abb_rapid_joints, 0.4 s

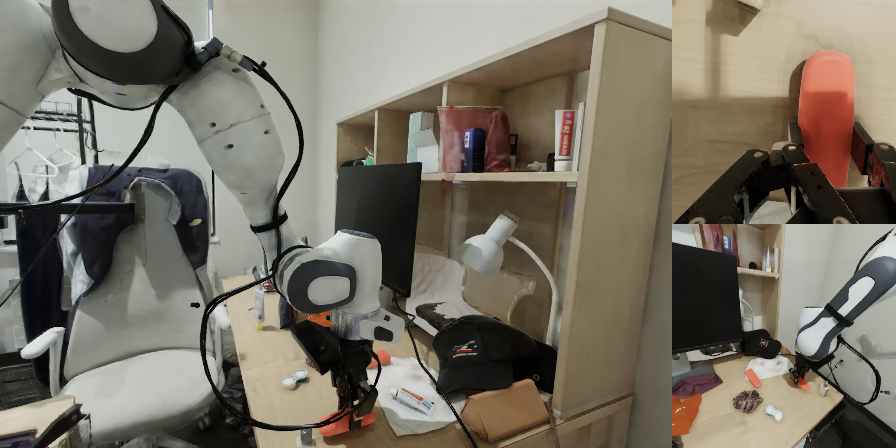R joints 1 33 -4 -120 6 153 -1, 568 -35 27, -2 1 -100, 11 99 0, 39. Camera 234 -486 461, 54 83 -13, 84 -55 2
MoveAbsJ [0.6,33.1,-3.7,-120.1,5.7,152.6,-0.6], vmax, fine, tool0;
g_MoveTo 39.1;

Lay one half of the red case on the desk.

MoveAbsJ [0.5,33.1,-3.9,-122.2,5.3,155.7,-0.8], vmax, fine, tool0;
g_MoveTo 0.3;
